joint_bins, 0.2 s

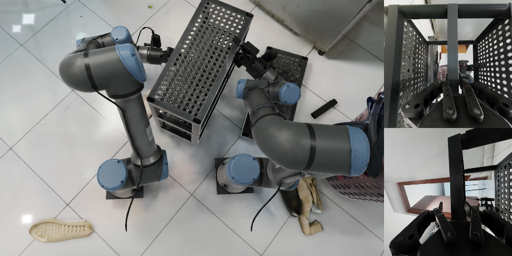R joints -97 -91 -136 -102 218 -61, 474 -223 367, 62 72 32, 15 28 -95, 61. L joints -79 -127 -98 -134 19 88, 510 -53 195, -15 -99 0, 0 0 100, 27. Camera -123 -33 1273, 28 -3 -96, -4 -100 1

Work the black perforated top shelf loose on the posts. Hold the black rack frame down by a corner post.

131 133 125 124 132 126 178 128 128 128 128 128 128 1
